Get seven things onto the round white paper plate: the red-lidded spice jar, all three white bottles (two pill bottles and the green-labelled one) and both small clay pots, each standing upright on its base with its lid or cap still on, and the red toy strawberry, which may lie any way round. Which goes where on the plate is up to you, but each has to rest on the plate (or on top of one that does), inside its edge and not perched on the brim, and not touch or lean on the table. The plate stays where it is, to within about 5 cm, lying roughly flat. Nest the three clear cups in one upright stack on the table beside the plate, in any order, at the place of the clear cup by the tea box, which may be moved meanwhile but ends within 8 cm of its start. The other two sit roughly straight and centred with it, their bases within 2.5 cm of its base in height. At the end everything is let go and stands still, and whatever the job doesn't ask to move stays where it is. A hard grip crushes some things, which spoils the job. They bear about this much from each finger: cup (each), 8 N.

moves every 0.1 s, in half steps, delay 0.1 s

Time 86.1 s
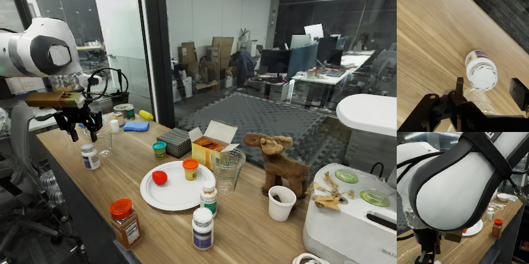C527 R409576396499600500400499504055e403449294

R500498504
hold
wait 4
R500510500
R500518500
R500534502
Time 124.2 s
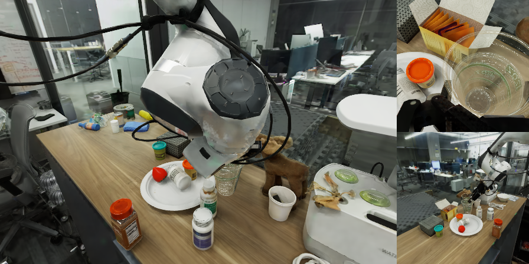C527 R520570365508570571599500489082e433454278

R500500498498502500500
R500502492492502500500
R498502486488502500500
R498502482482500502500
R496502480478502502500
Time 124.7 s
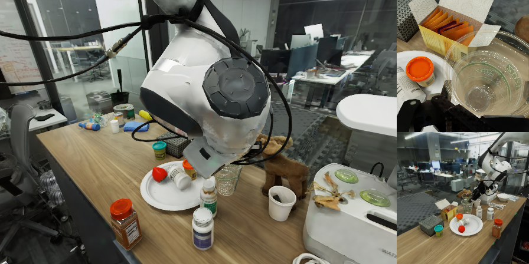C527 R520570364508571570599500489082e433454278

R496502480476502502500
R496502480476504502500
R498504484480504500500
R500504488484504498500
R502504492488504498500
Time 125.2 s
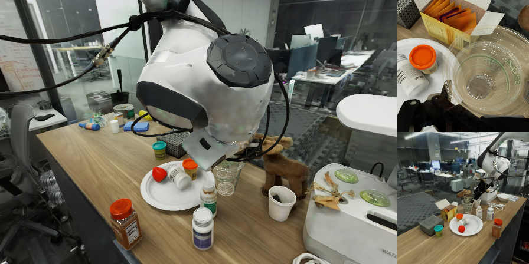C527 R519570361506578562599501490082e431452279

R504504494490504498500
R506504496492504498500
R506504496492504498500
R504502500494502498500
hold
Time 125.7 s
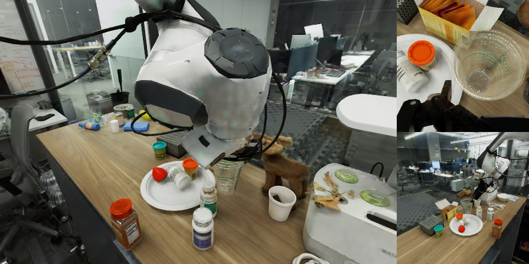C527 R520570360507580559599500489082e430452279

hold
hold
hold
hold
hold
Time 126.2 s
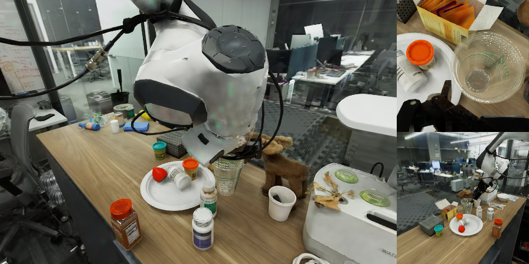C527 R520570360507581558599500488082e430452279

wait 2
R500492496
R498484490
R494460486500498500500
R488436482498494500500
R460442496490476496500
R432456512484458492500
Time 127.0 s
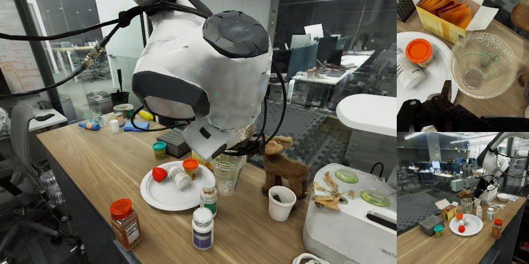C527 R520566358508582557599497490082e428450278

R402478528474438486478
R384494538468424484478
R378500541464416482481
R380502542464414480490
R384500538464412480500
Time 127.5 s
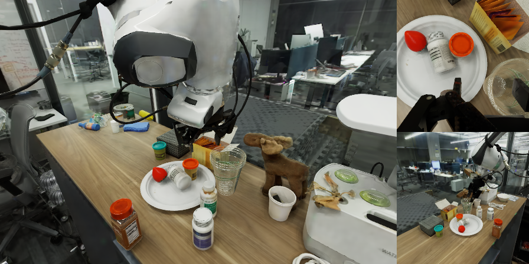C527 R503562364496591541594489533060e421447278

R386498534464410478500
R390498534462408478500
R392496536462408480500
R402508536464414482500
R412518536468422484500
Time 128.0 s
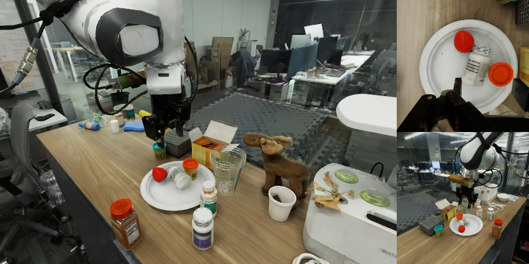C527 R481563372496599513559492580060e414446282

R444556524478444490500
R470590516484462496500
R494612506490478500500
R508622506496486502500
R510596508500492502500
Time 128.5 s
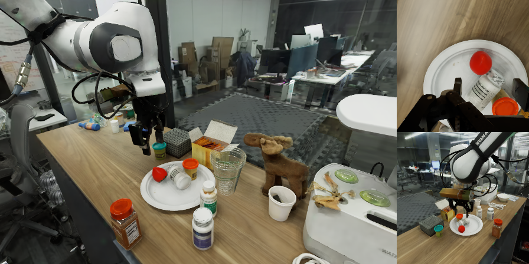C527 R470573375501600500534500594060e413448288

R512566508502494502500
R512532508502494500500
R512512508502494500500
R510504508502494500500
R510504508502494502500
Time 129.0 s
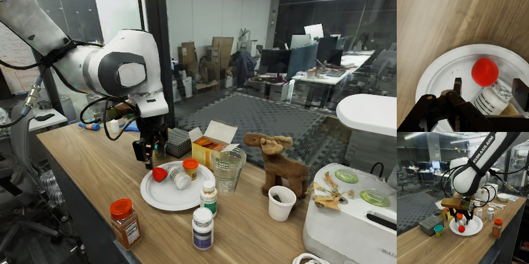C527 R470583375501600499533501594060e416452293

R510504508
R510504508
R508504508
R506506508
R502506508
R498506506
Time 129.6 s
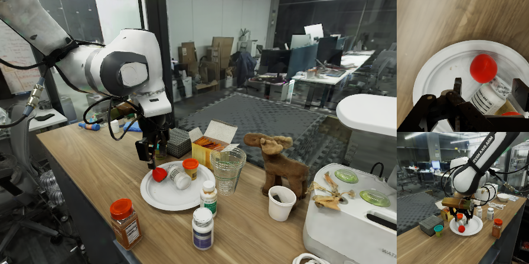C527 R472583375501600499530500595060e416452293

R494504506
R494502504
R496500502
hold
hold
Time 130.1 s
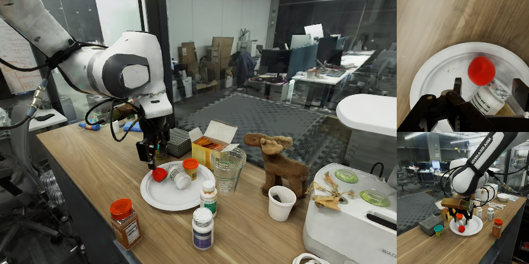C527 R471584376500600500530500595060e417453293

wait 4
R498508500
R498516500
R498538502
R500556504
R500566504
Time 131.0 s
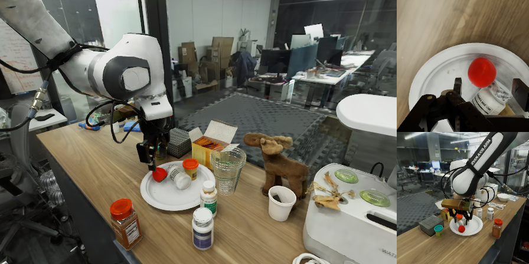C527 R471586376500600500531500595060e418454294

R500568506
R502554506
R502538508
R504520508
R504510508
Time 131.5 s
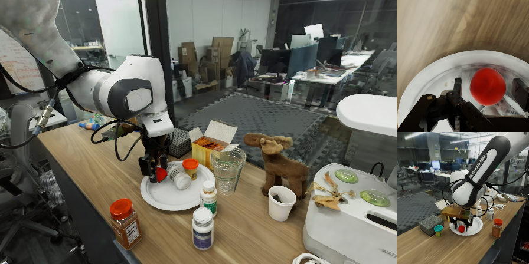C527 R471596376500600500530500595060e420458299

R502504506
R502502504
R502504504
R502504504
R500504502500502498460
R500502502500502498460
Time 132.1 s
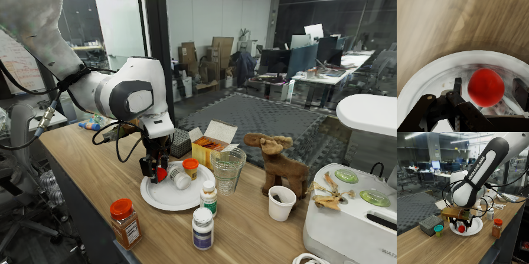C527 R471597377500600500530500595058e421459299

R500500502500502498460
R500496500500502498460
R498486498498502500460
R494478494498500500460
R494462486498492500460
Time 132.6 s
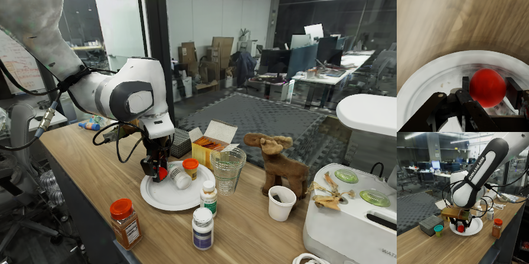C527 R471597377500600501530499595043e421459299

R490448476498484500490
R496452460498458500490
R502460442496436500490
R508472426494418500490
R514482416494408500490
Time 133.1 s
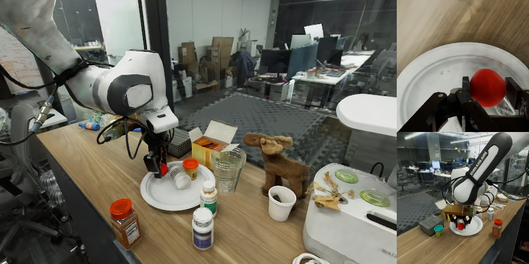C527 R473593376501600502511498599043e421456296

R516486414494402500490
R516486416496400500490
R514484424498404498490
R512484430498408498490
R506484446498430496490
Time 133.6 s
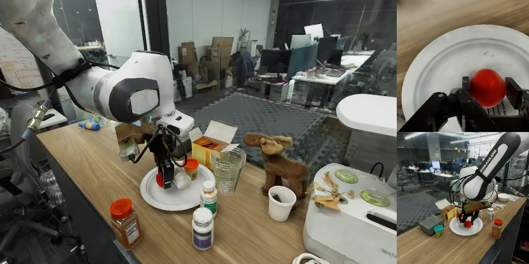C527 R477593365499600500454499589043e424454290

R500484458498452496490
R496484470500470496490
R492484478500482496490
R494484480500488496490
R494484480498492496490
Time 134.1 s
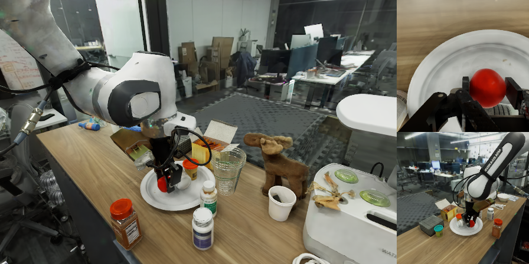C527 R478593361499600501434499575043e425453287

R496484480498494496490
R498484480498494496490
R498486482
R498488486
R498494492
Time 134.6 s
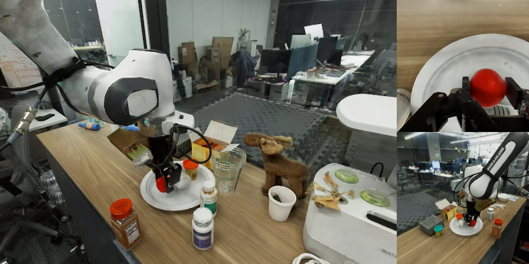C527 R478592359500600500432500573043e425452286

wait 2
R502504504
R502504504
R502504504
R502504504
R502504504
R502504504
R502504504
R502504504
R500512504
R500520502
R498530502
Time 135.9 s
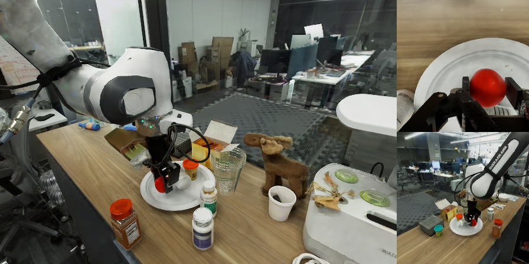C527 R477591358500600500431500573043e424451285

R496536500
R496530500
R498522500
R500512500
R502504500
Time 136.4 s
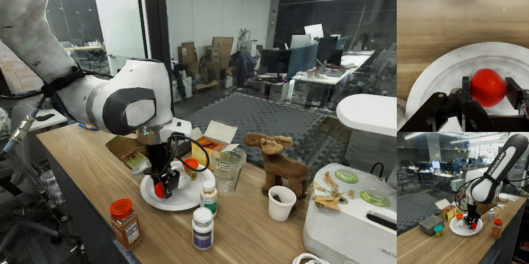C527 R477596358500600500431500572043e426453287

hold
hold
hold
R502496498500502498514
R500490500500502500513
R498470498500502500513
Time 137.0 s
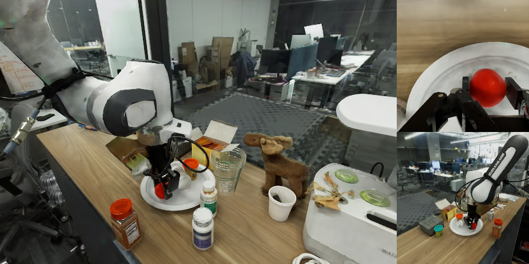C527 R477596358500600500431500573045e426453286

R496448498500502500508
R494424496498500500500
R488406492
R484406502488484504500
R480414512480470506500
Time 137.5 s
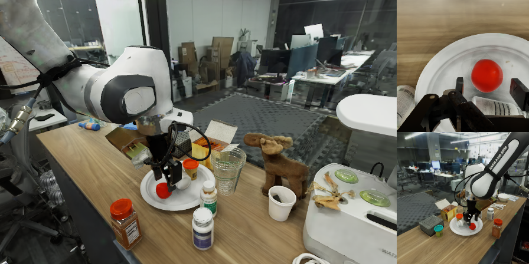C527 R479589359502600500431501572056e423451285

R480440530470450508500
R486466542462434508500
R490486554458424508500
R496502562454420510500
R500512566452418510500
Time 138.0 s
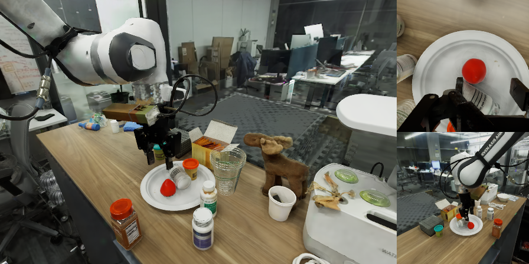C527 R476578364505598481411512544056e421451288

R504512568452418510500
R506512570452418510500
R506508570452418512500
R504504570450418512500
R504502570450420512500
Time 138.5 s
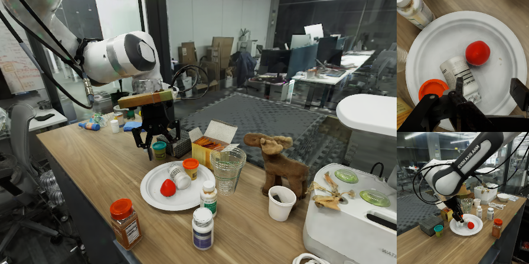C527 R476579375519589459402516488056e423463303

R502514566454426510500
R502528560456432510500
R502532544466450510500
R502532528474466508500
R504520514484482508500
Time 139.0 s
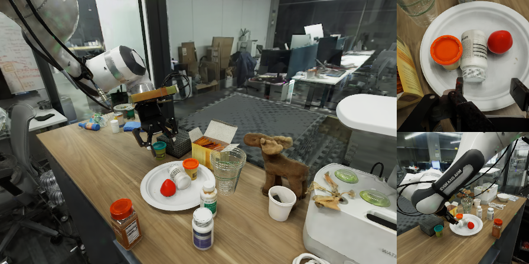C527 R476582386538578450416506445056e421476315

R506506504490492506500
R504496500492496506500
R502492498494498506500
R498492496494498506500
R496496496494498506500
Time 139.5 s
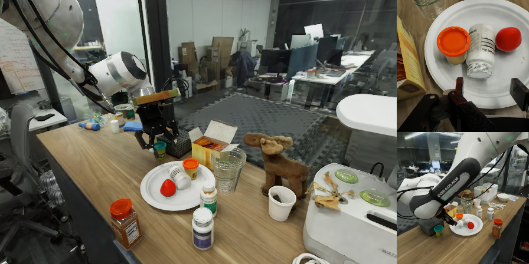C527 R477584387540577450419503441056e421480318

R496498496496500504500
R494502498
R492502500
R492502500
R492502502
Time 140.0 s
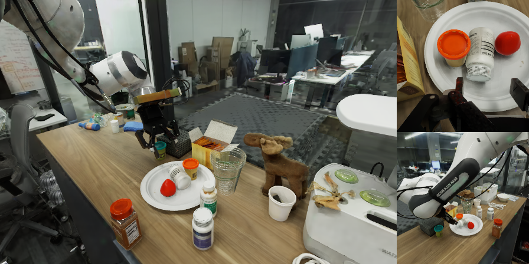C527 R477584387539576448420501440056e421480318

R494500502
R496500500
hold
hold
hold
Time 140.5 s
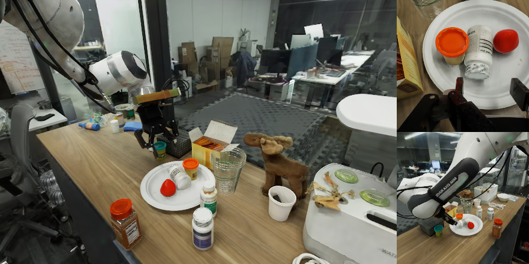C527 R476584387538576448419500441056e421481318

R504508498500502500500
R510518496500506500500
R518536488500510500500
R528552482500514500500
R532558474500512500500
R532558472502510500500
R526548478504506498500
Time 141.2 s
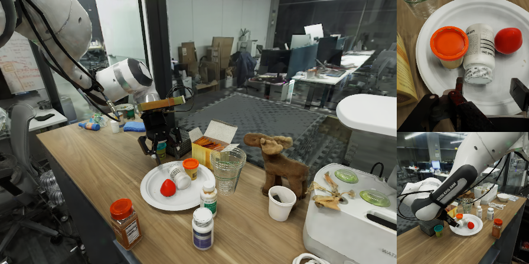C527 R479590384535576445417498444056e423484319

R522538486506504498500
R516524492506502496500
R510516496506502496500
R508512498506500496500
R508510498506500496500
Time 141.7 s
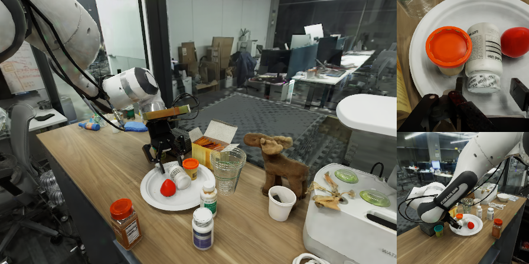C527 R481595381533576444416497446056e425487319

R508510498506500496500
R508510496506500496500
R508510496506500496460
R506506494504500496460
R506500494502500498460
R504494496500500498460
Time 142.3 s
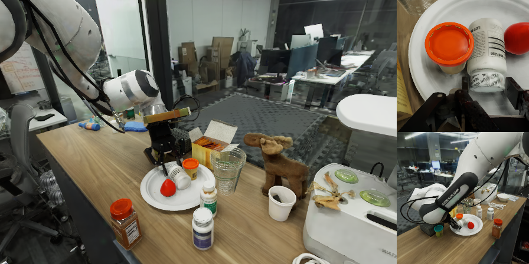C527 R482598381534577445416499446042e425487319

R502492498500498498461
R502492498500498498461
R502492498500498498461
R502494498
R502496500
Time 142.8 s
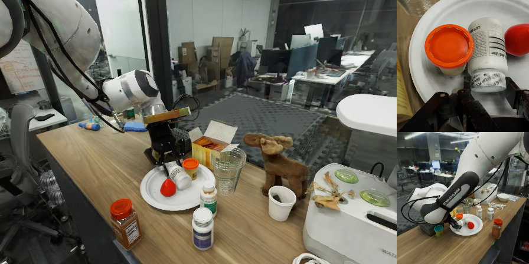C527 R482597380534577446416499446039e425486319

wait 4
R498498502
R494496502
R490490502
R484484502
R482482502
R482480502
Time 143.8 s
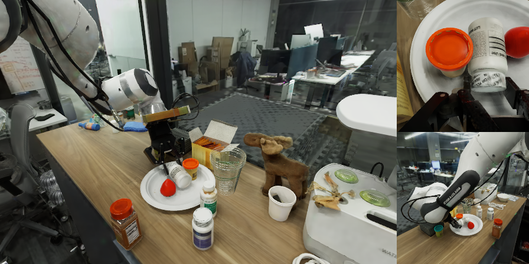C527 R482596380535577446416500446039e425485318

R484464500
R486448500
R486420498
R486398496
R484384494
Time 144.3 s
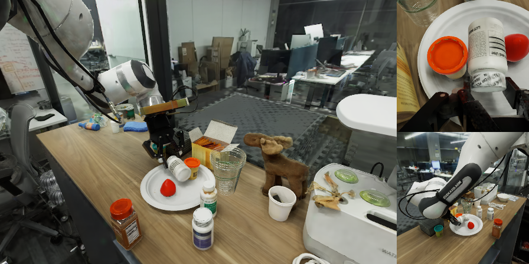C527 R482589381536577447416502446039e424480316

R482378492496502504490
R482398488502512498490
R482420486508520492490
R488454480520540478490
R496478474530558464490
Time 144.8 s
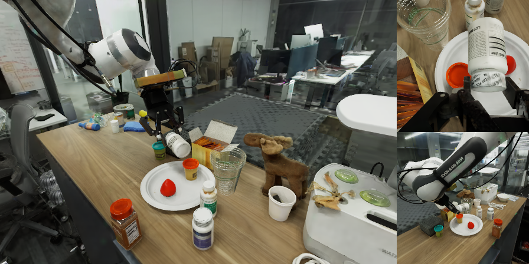C527 R483569382538577448414510451039e421471312

R504494472540572454490
R508502474548578446490
R508502476550580442490
R506500476552582440490
R506496476552582438490
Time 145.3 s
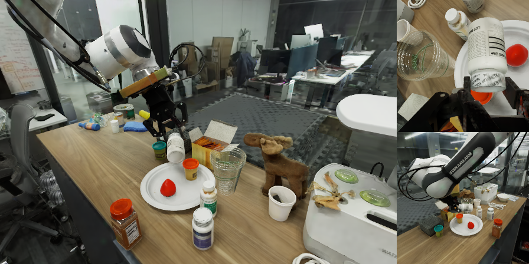C527 R487568377541577452412547500039e419466308

R508494478552582438490
R510492478552582436490
R514492480552582434490
R516492480550582434490
R518492482550580434490
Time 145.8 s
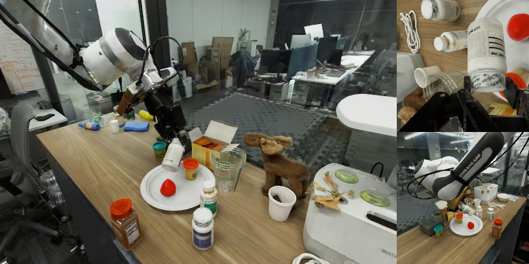C527 R491568372547576454453565560039e415462306

R518492482550580434490
R520492484550580434490
R520492486550580434490
R520492488550580432490
R522496490548578434490
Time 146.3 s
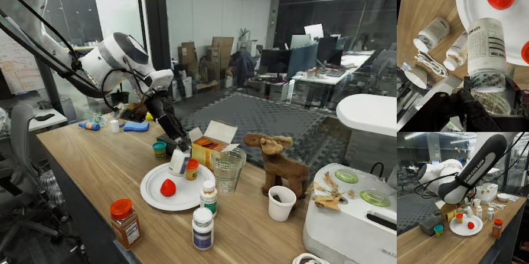C527 R495567367552570451520545587039e412461307

R522500492546576436490
R520518496538564446490
R518532498530554456490
R512544506518536470490
R508552514508522482490
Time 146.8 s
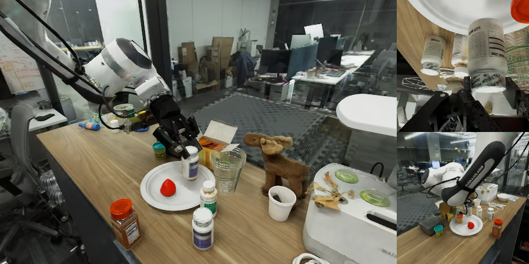C527 R499569362554566447566506575039e411463309

R504542522504510490490
R504532526500504496490
R502516528
R502508528
R502504526
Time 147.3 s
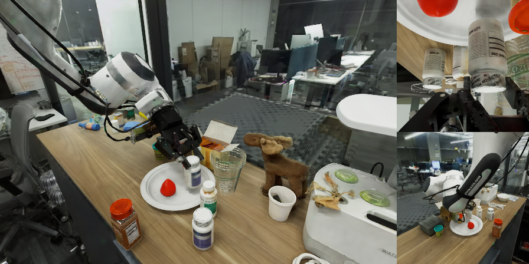C527 R500575361554564445571501571039e411466312

R500504524
R500504524
R498504524
R498506520
R498504514
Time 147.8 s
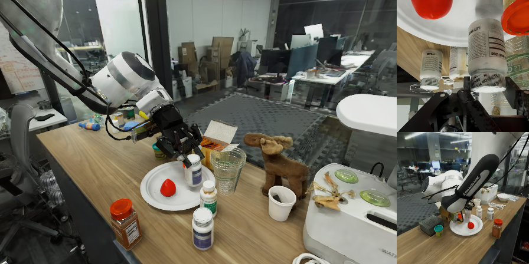C527 R500575364554564446571500571039e411467313

R500500504
hold
R500494496
R498494496
R498496496
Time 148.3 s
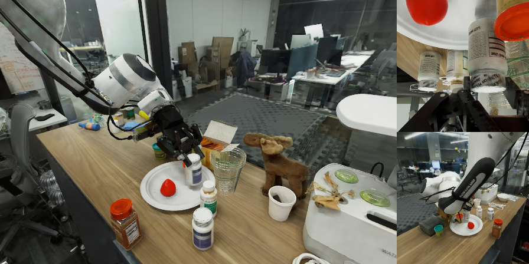C527 R500575365554564445571500570039e411469315

R498498496
R498500496
R498500498
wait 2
R498502496502494500490
R500504496502490498490
R504510494500474498490
R508512494500460496490
R508512490500454496490
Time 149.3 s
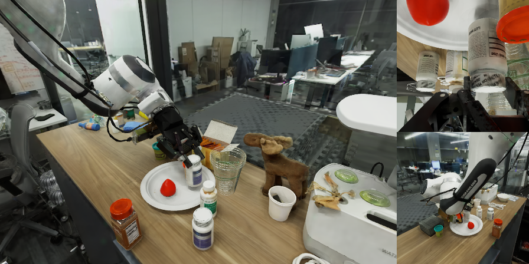C527 R501577365557563447567501574039e411469314

R504514486502456496490
R498512488502468498490
R492514490504480498490
R490512496506488498490
R492512500506490498490
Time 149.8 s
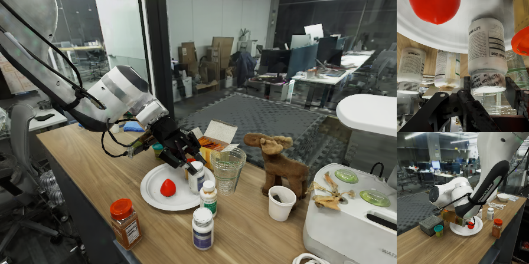C527 R503581363566562458552502585039e410465312

R496508502506492498490
R498506502506494496490
R498506502506494498490
R498506502506494498490
R498506502506494498490
R498506502506494498490
R498506502506494498490
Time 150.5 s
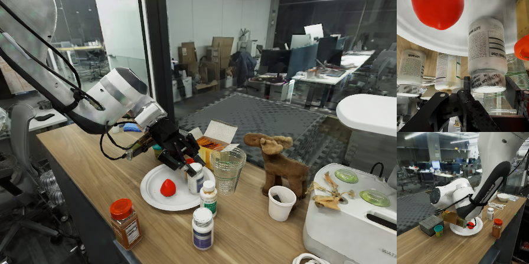C527 R502581363567562459551502586039e410465312

R496506502506496498490
R496506502
R498506504
R498504504
R498504504
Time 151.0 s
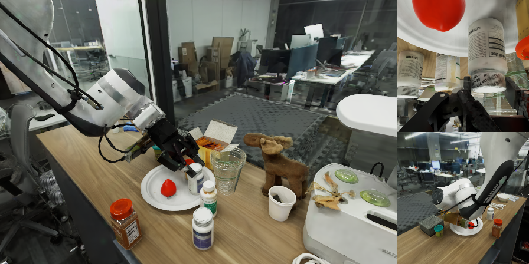C527 R502582363569562462549500587039e409464311

R498504504
R498504504
R498504504
R500504504500500500517
R500506504500500500517
R500506502500500500517
R502502498498502500511
